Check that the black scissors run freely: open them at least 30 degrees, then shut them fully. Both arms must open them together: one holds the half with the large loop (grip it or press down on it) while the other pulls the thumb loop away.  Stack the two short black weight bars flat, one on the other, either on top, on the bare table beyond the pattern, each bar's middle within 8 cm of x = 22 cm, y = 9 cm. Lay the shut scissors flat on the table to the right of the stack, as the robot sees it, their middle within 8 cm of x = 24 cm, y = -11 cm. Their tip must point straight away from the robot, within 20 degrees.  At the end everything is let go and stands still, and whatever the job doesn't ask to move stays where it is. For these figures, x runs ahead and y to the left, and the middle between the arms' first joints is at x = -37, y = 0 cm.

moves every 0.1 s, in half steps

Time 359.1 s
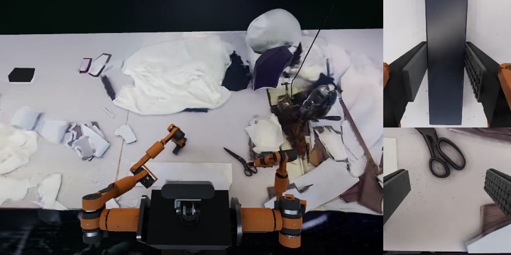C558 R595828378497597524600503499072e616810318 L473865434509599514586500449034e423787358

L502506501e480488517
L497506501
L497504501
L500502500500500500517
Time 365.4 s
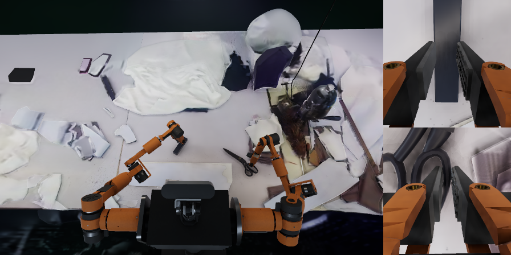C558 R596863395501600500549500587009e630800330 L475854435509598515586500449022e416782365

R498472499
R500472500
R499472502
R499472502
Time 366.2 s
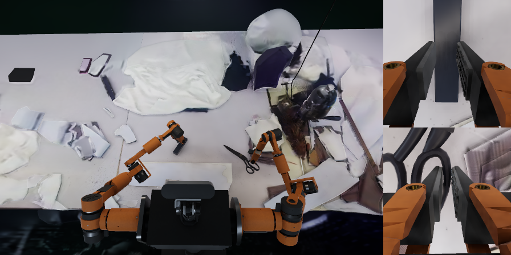C558 R596852396501600500549500587009e630797333 L475854435509598515586500449022e416782365

R499496502
hold
hold
R492500507500504500491e493502505
R471504526501516503491e473504518
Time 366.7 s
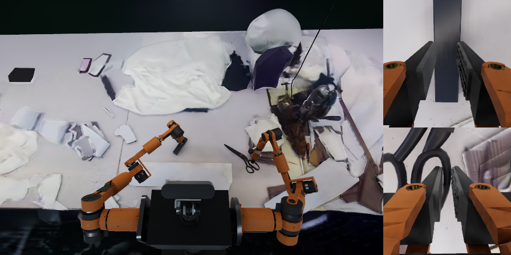C558 R595852397501600500552500585009e628797335 L475854435509598515586500449022e416782365

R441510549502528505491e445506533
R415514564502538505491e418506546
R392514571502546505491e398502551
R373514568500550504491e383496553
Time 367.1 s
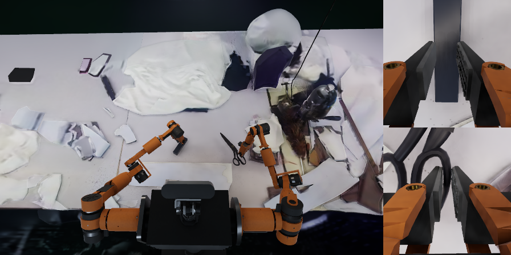C558 R576855410498600501577501564009e610797344 L475854435509598515586500449022e416782365

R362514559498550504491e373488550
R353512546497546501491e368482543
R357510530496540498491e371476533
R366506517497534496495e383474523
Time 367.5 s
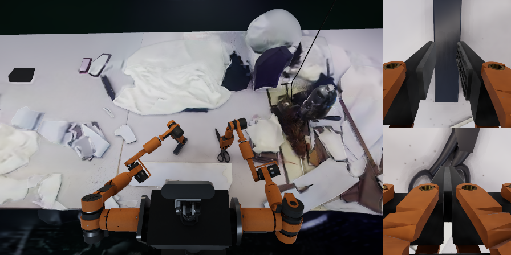C558 R547858419498600500594502533000e585793353 L475854435509598515586500449022e416782365

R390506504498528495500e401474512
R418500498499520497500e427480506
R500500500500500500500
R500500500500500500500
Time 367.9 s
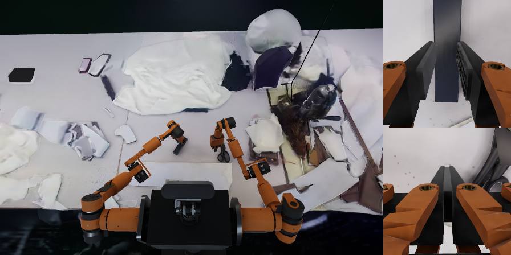C558 R536858420500600500597500523000e573790354 L475854435509598515586500449022e416782365

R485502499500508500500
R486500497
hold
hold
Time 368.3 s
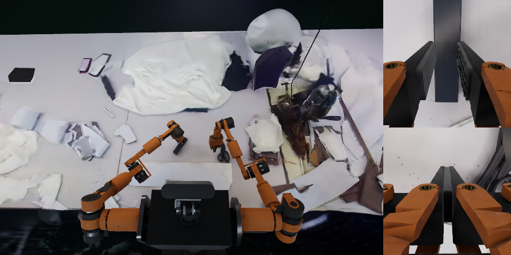C558 R534858420499600500598501522000e572790354 L475854435509598515586500449022e416782365

hold
R510500498498496499514
R519500498498494499508
R524500497500494500519
R527500496500492500512
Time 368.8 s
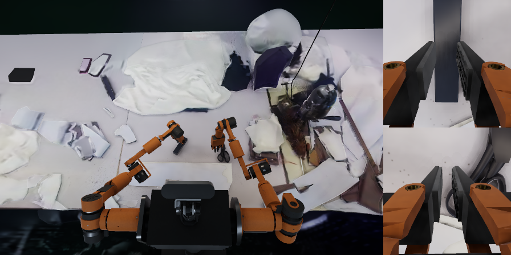C558 R538858420500600500597500526013e575791354 L475854435509598515586500449022e416782365

R527502496501492498510
R527502496501494498516
R527500496500492500515
R529500497500492500510
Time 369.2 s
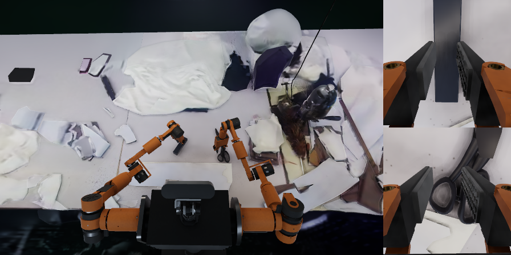C558 R543858419500600500595500531030e579793353 L475854435509598515586500449022e416782365

R526502498500494500516
R524500497500494500515
R521500498500494500510
R517500497500494500500e503504495
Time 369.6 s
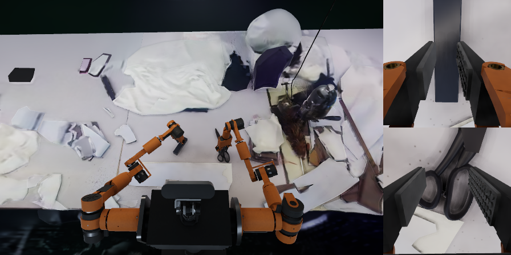C558 R549858418500600500593500537044e583794352 L475854435509598515586500449022e416782365

R517500497498496499515e501504494
R515500497498496499515
R514500498500496500511
R512500499
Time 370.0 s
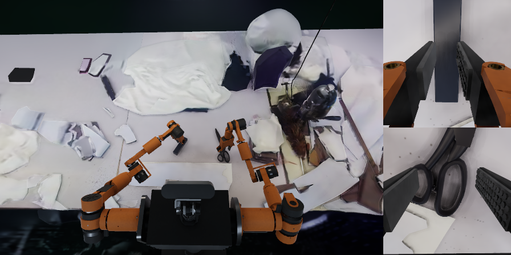C558 R552858418501600500592499539058e584795351 L475854435509598515586500449022e416782365

R512500499500496500500
R510502498
R508500497
R507500499500498500514
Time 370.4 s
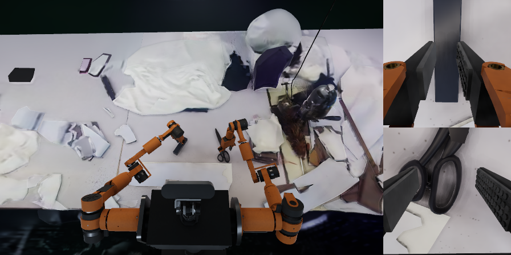C558 R554858418501600500591499541060e586795351 L475854435509598515586500449022e416782365

R507500499500496500514
R507500499500498500511
R507500499
R505500498500498500500
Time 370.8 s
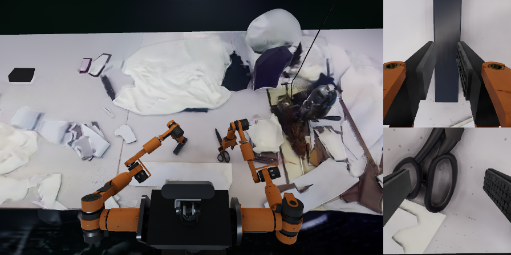C558 R555858418501600500591499542070e587795351 L475854435509598515586500449022e416782365

R504500500
R504500500
R504500500500498500500
R505500498
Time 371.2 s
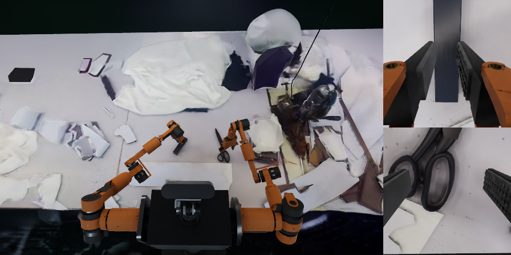C558 R556858418501600500590499543070e587795350 L475854435509598515586500449022e416782365

R504500497
R503500499
R504500500500498500500
R505500498
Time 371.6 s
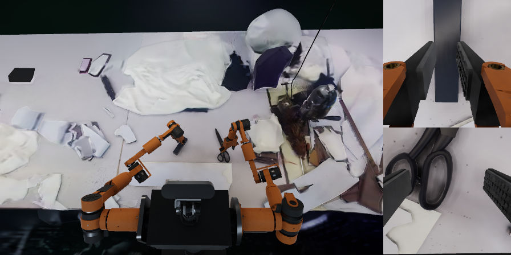C558 R557858417501600500590499544070e588796350 L475854435509598515586500449022e416782365

R505500498
R504500500500498500500
Re493504496
Re491504495
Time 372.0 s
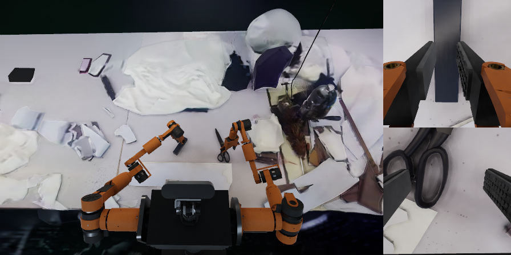C558 R559858417501600500589499545070e588796350 L475854435509598515586500449022e416782365

hold
hold
hold
R500500500500500500460
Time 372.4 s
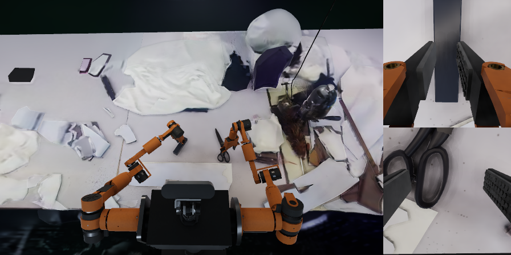C558 R559858417501600500589499545066e588796350 L475854435509598515586500449022e416782365

R501500498500500500460
R501500498500500500460
R500502500500500500480
hold
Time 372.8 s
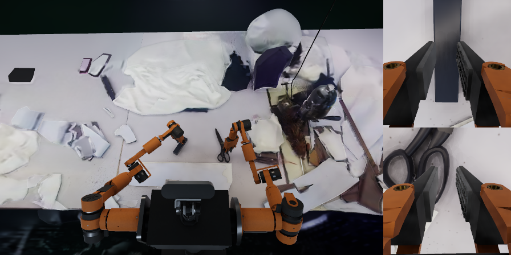C558 R558858417501600500589499545019e588796349 L475854435509598515586500449022e416782365

hold
hold
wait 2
R500510500500498500500
R500518500500496500500
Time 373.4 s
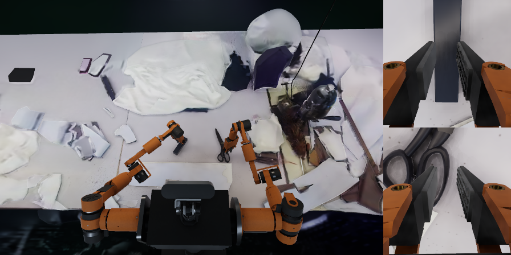C558 R558859417501600500589499546020e588796349 L475854435509598515586500449022e416782365

R500520500
R497520501
R498512499
R500510500
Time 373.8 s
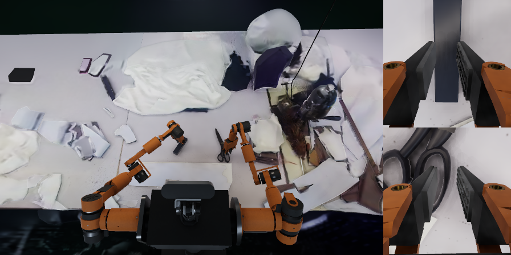C558 R558863417501600500589499546020e588797348 L475854435509598515586500449022e416782365

R499514502
R500514500
R500508500
R500508500
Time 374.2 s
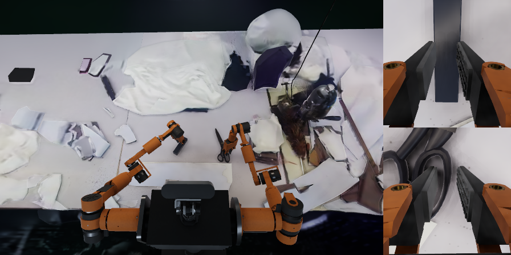C558 R558865417501600500589500546020e588798348 L475854435509598515586500449022e416782365

R500510500
R500506500
R500502500500500500479
R500502500500500500479
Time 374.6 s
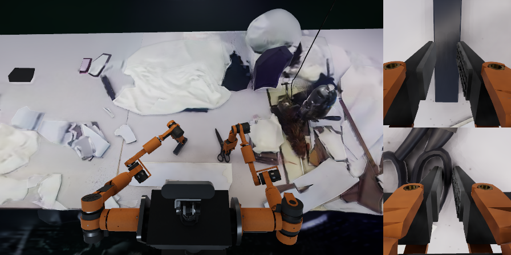C558 R558866417501600500588499547010e588798348 L475854435509598515586500449022e416782365

R500500500500500500489
R500500500500500500491
R500500500500500500491
R500500500500500500491
R500492500
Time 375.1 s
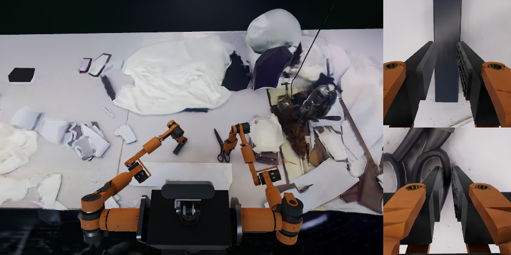C558 R558866417501600500588499547009e588798348 L475854435509598515586500449022e416782365

R500482500
R500478500
R499474502
R500484500
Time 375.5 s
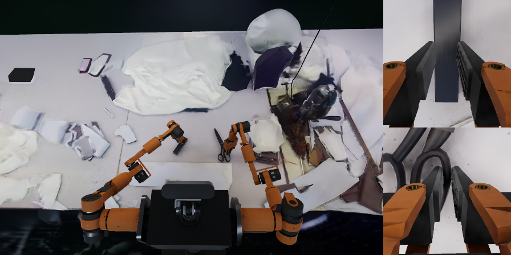C558 R558863417501600499588499547009e588797348 L475854435509598515586500449022e416782365

R499496502
hold
hold
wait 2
R490498502500502500491
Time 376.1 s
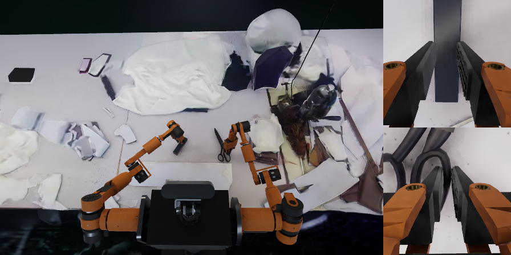C558 R558862417501600499589499546009e587797349 L475854435509598515586500449022e416782365

R481500502500506500491
R474500502500508500491
R474500502500508500491
R471500503500506500491
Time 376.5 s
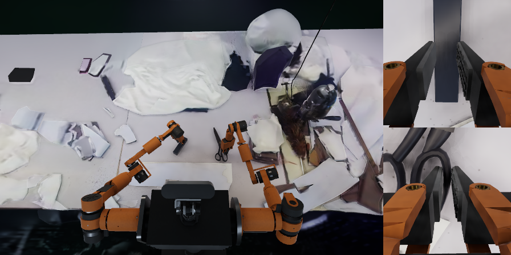C558 R553862417501600499591499541009e584796349 L475854435509598515586500449022e416782365

R483500503
R483500503500504500491
R476500503500508500491
R471500503500508500491
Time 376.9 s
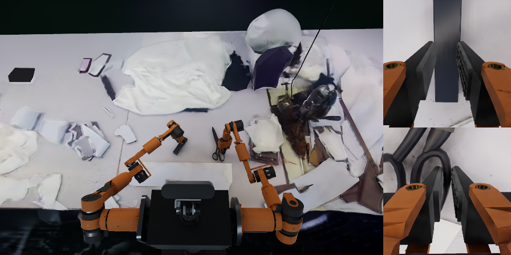C558 R549862418502600499593499537009e580795350 L475854435509598515586500449022e416782365

R483500503
R483500503500504500491
R476500503500508500491
R471500503502508501491
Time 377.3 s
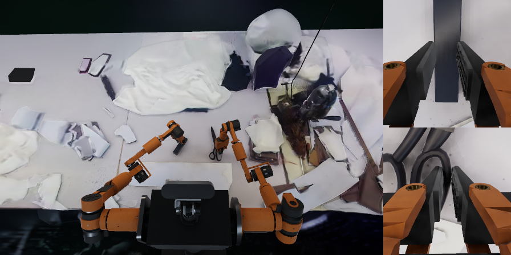C558 R545862418502600499594499533009e577794351 L475854435509598515586500449022e416782365

R483500503
R486500502500504500491
R481500502500506500491
R479500502500504500491
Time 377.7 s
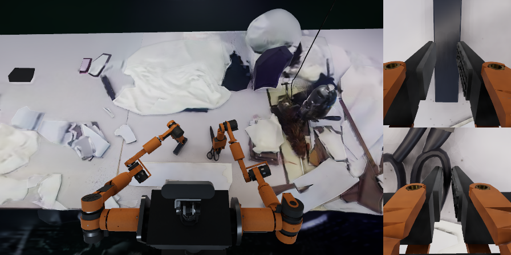C558 R540863419501600499596499529009e574793351 L475854435509598515586500449022e416782365

R481500502500504500491
R488500501
R490500502500504500491
R487502503
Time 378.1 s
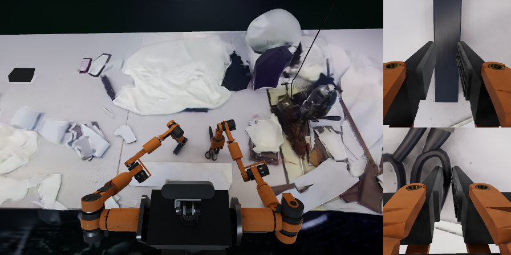C558 R537863419501600499597499526009e571792352 L475854435509598515586500449022e416782365

R486502502500504500491
R488500501
R490500502500504500491
R490502502
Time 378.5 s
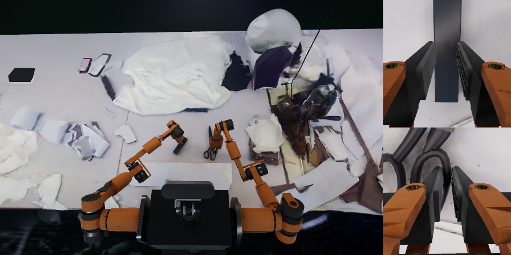C558 R535863419501600499597499523009e570791352 L475854435509598515586500449022e416782365

R490502502
R493500501500502500491
R496502503
R497504501
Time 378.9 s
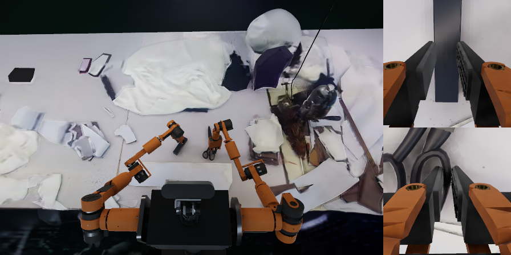C558 R534864419501600499598499522009e568791352 L475854435509598515586500449022e416782365

R497504501
R497506501
R497506501
R497504501
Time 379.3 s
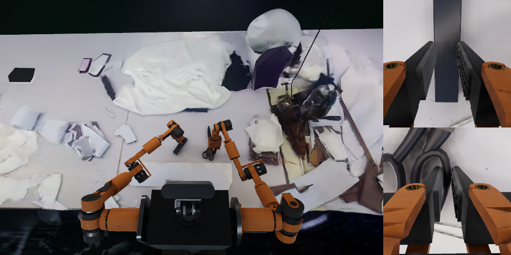C558 R533865419501600499598499522009e568790352 L475854435509598515586500449022e416782365

R498504499
R498504499
R497504501
hold
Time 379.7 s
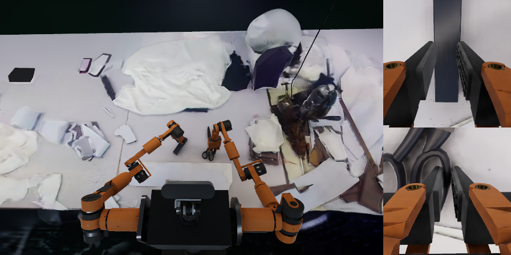C558 R533866419501600499598499522009e568790352 L475854435509598515586500449022e416782365

R500504500
R500506500
R500504500
R500504500
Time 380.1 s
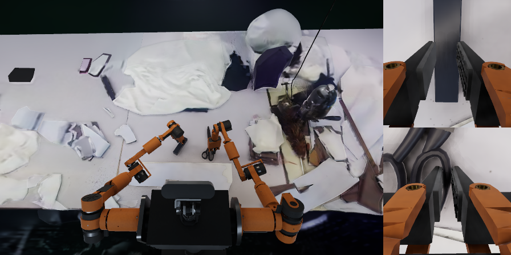C558 R532866420501600499598499522009e568790352 L475854435509598515586500449022e416782365

hold
hold
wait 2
L546508481503498490500e508520484
L646514429507490468500e523562447
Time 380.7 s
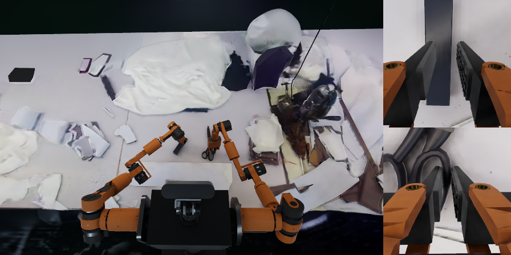C558 R532866420501600499598499522009e568790352 L477855434511598517587499450022e417783364

L713504382506484449500e534586416
L675490392500488455500e529570425
L573492450499496479500e513530466
L512498490
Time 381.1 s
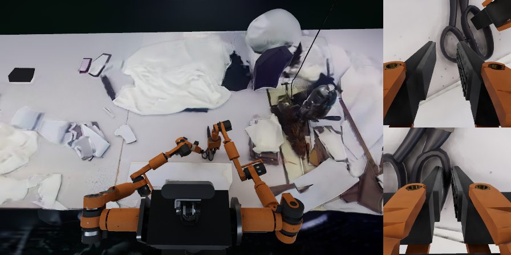C558 R532866420501600499598499522009e568790352 L511854415537591521587474457022e422796350

hold
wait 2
L503512504
L504524505
L505526507
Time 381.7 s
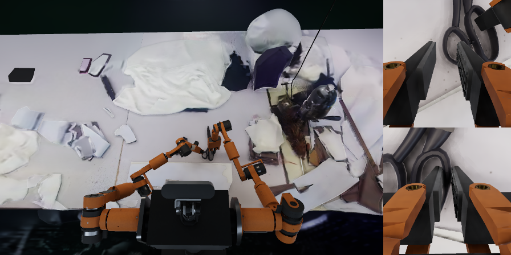C558 R532866420501600499598499522009e568790352 L511857416537591521587475457022e422796350

L505526507
L506520505
L507516504e500492509
L507518504e501490512
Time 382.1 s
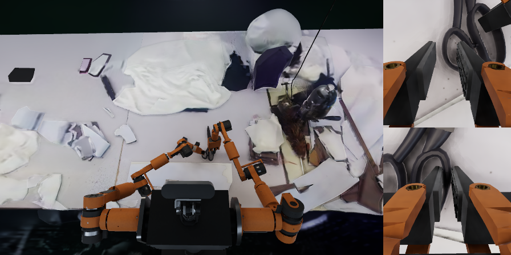C558 R532866420501600499598499522009e568790352 L513862417537590521587474457022e423796351

L507518504
L505514503
L505510503
L504506502500500500487
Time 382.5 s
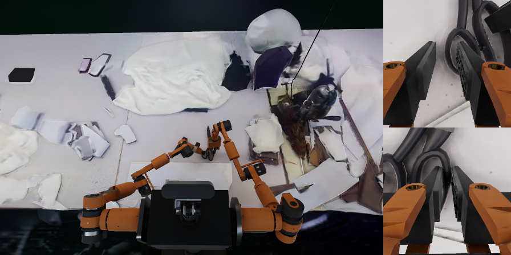C558 R532866420501600499598499522009e568790352 L513865418537591521587475458022e423795351

L503500499500500500487
L501500498500500500492
L500500500
hold
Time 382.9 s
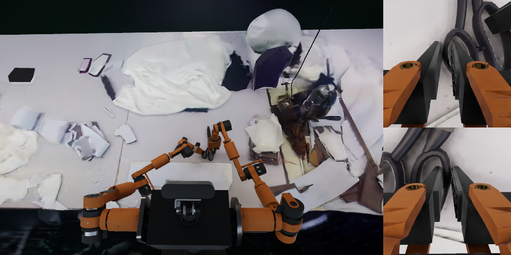C558 R532866420501600499598499522009e568790352 L513865418537591521587475458010e423795351

hold
L493500505504510502500
L486500511507518504500
L481500515508522506500
L480500517510524507500
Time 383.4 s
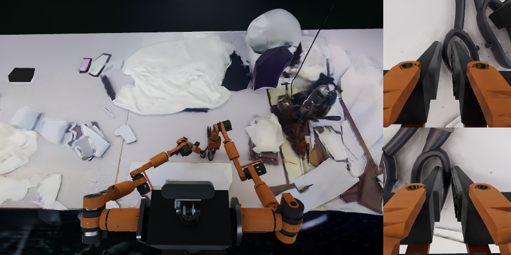C558 R532866420501600499598499521009e568790352 L511865420537591521582479447010e421794353

L480498517511524505500
L482500518509522505500
L487500512505512503500
L490498511504512502500e501500498
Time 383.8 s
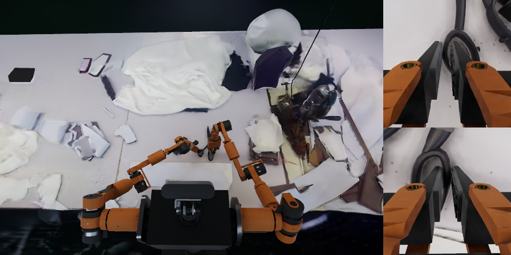C558 R532866420501600499598499522009e568790352 L507864424537591521572487432009e418792356

L488500514505516503500e502498501
L489502512505512503500
L492500512505512503500
L492500512505512503500
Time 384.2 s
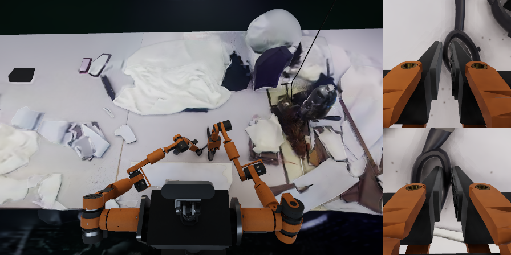C558 R532866420501600499598499521009e568790352 L506864426537590521564491424009e417791357

L492500512504512505500
L492500512503510504500
L493500510504508502500e504502497
L495500509504508502500e505504496
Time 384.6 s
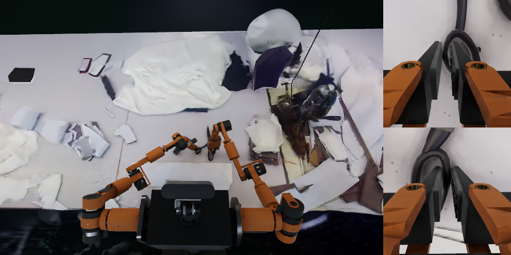C558 R532866420501600499598499522009e568790352 L504864429537591521558495419009e417789358

L495502506504508502500
L496500507504508502500
L496500507502506501500
L496500507502506501500
